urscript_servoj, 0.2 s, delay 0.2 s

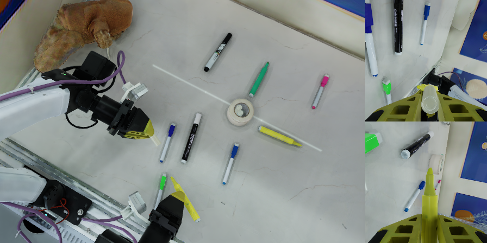R joints 91 115 64 -48 72 6, 156 12 78, 95 -3 -31, 31 6 95, 14. L joints 0 87 42 -35 68 -22, 247 149 113, 6 -93 -37, 24 -35 91, 14. Camera 148 2 758, 24 13 -96, 48 -88 0
servoj([1.5966, 2.0123, 1.1248, -0.8382, 1.2637, 0.1007]) # right
rq_move(217) # right
servoj([0.0007, 1.5209, 0.7387, -0.6039, 1.1907, -0.3867]) # left
rq_move(218) # left

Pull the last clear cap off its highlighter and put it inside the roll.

servoj([1.5734, 1.9786, 1.1009, -0.6804, 1.2356, -0.0557]) # right
rq_move(255) # right
servoj([0.0276, 1.4955, 0.7786, -0.7483, 1.1195, -0.2996]) # left
rq_move(255) # left
